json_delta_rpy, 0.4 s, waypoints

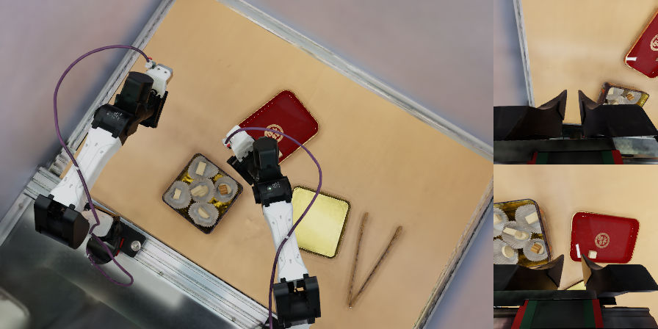R 366 62 117, 23 59 -78, 96 -25 10, 39. L 337 348 170, 49 6 -87, 13 -99 0, 27. Camera 183 -42 1485, 12 8 -99, 52 -85 0

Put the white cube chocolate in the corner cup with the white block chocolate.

{"right": {"position": {"x": 56.9, "y": -35.5, "z": -10.0}, "rotation": {"roll": -0.8, "pitch": 1.4, "yaw": -3.6}}, "left": {"position": {"x": -0.6, "y": -0.1, "z": -0.1}, "rotation": {"roll": 0.3, "pitch": -0.4, "yaw": 0.1}}}
